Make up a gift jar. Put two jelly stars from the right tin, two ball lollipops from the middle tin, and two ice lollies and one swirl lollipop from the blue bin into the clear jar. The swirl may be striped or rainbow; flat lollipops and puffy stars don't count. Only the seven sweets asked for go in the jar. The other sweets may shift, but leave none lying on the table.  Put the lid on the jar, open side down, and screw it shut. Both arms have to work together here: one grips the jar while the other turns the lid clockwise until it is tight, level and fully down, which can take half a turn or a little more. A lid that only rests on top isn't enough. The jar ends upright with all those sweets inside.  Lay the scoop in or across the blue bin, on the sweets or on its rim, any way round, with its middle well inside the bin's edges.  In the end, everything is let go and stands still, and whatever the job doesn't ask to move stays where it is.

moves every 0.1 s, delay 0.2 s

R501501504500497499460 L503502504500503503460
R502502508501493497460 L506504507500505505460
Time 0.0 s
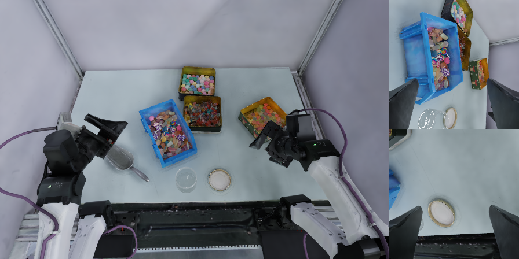C558 R556679340484582555584540464085 L440652346518534592557420518084

R505502516502487495460 L511508514500510511460
R507501525504482493475 L516508519501514515473
R508497534506477492480 L518505525503517519478
R506491540510473491491 L518501528506519520489
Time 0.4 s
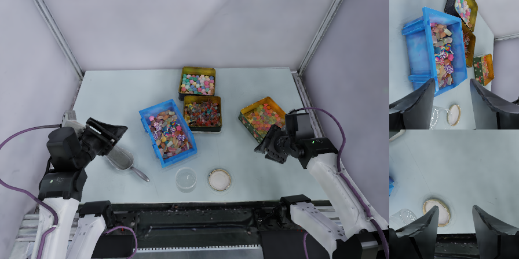C558 R557682341484585551587536467037 L442656347521539590561423519036

R506489542512471491500 L517493530509520521500
R506488542513471491500 L517486532512520521500
R507490541512471491500 L519485532512521521500
R508492540511471491500 L520487531512522520500
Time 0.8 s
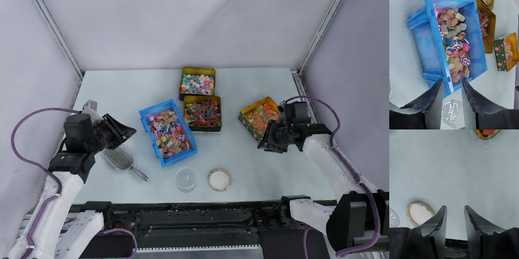C558 R559685348480587546595529487022 L446665353529551581576436513020

R508493540511471491500 L519488531511522520500
R508493540510471491500 L519490532510521520500
R508493540510471491500 L520491532510522520500
R508493539510471491500 L520493531509522520500
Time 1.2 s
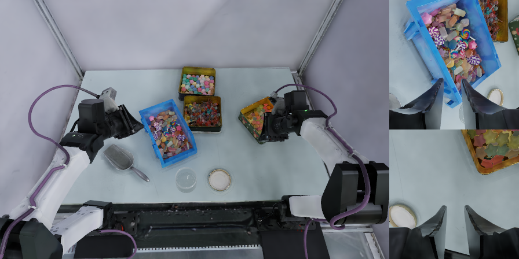C558 R561686356476587544597522509022 L450668359535556575586449498020

R509494536509471491500 L518496529508521520500
R509496534508471491500 L518499528506521521500
R508497533507471491500 L518501527505521521500
R508498531506471491500 L517502526504521521500
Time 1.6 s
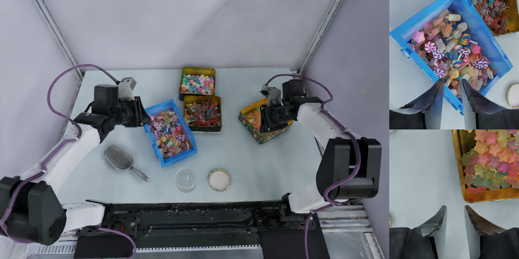C558 R564687367473587542592510538022 L456671368540562567591467476020

R508500528505472492500 L516504525504521521500
R507502525505473492500 L516504524503521521500
R507507523501479495500 L516506523503521521500
R506512522498484497500 L516506523502521521500
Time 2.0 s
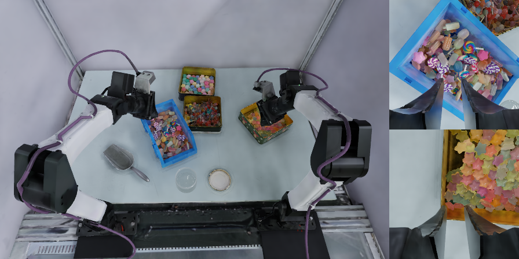C558 R567689376471588538580500560022 L461674377541570559589484458020

R505516519496490499500 L513508519502520521500
R504518514495494501500 L511509516502519520500
R502510507497497502500 L508512512500514515500
R501501505 L506512510498509511500
